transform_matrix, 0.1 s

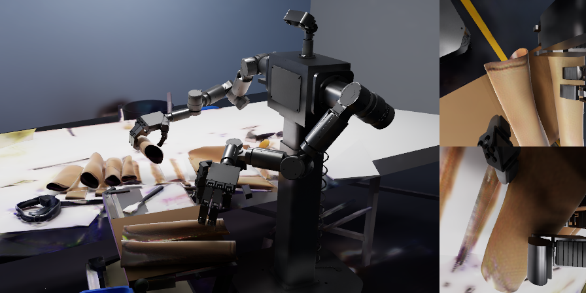R 535 -481 60, 12 0 -99, -95 29 -12, 67, tips -58 -55 143, -81 -136 145, -52 -147 140, -6 -90 64. L 511 302 102, 31 -25 -92, 9 97 -23, 100, tips -59 59 143, -82 170 130, -61 198 127, -11 105 32. Camera 946 1615 822, -32 -88 -34, -94 34 0
right matrix: -0.291 -0.949 0.123 0.535 -0.956 0.293 -0.002 -0.481 -0.034 -0.119 -0.992 0.060; gripper: 0.067; thumb: -0.058 -0.055 0.143; index: -0.081 -0.136 0.145; middle: -0.052 -0.147 0.140; ring: -0.006 -0.090 0.064
left matrix: -0.946 0.087 0.312 0.511 0.006 0.968 -0.249 0.302 -0.324 -0.234 -0.917 0.102; gripper: 0.100; thumb: -0.059 0.059 0.143; index: -0.082 0.170 0.130; middle: -0.061 0.198 0.127; ring: -0.011 0.105 0.032

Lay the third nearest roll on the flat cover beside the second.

right matrix: -0.289 -0.949 0.123 0.536 -0.957 0.291 -0.003 -0.481 -0.033 -0.119 -0.992 0.061; gripper: 0.015; index: -0.080 -0.136 0.145; middle: -0.052 -0.146 0.140
left matrix: -0.945 0.091 0.313 0.511 0.010 0.967 -0.253 0.300 -0.326 -0.237 -0.915 0.103; gripper: 0.103; thumb: -0.059 0.060 0.142; index: -0.081 0.169 0.130; middle: -0.060 0.197 0.128
